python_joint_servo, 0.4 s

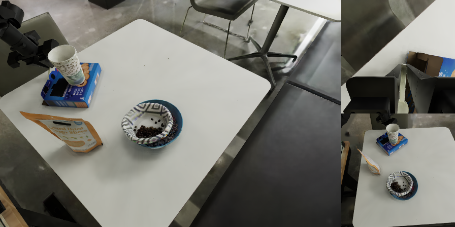R joints 46 142 124 -62 14 -3, 385 346 47, 28 -5 -96, 72 -65 24, 7. Camera 236 -405 572, 44 37 -82, 64 -77 0
arm.servo_j([0.811, 2.481, 2.158, -1.089, 0.236, -0.060])
arm.gripper.move(0.007)

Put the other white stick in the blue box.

arm.servo_j([0.817, 2.482, 2.100, -1.044, 0.327, -0.155])
arm.gripper.move(0.000)
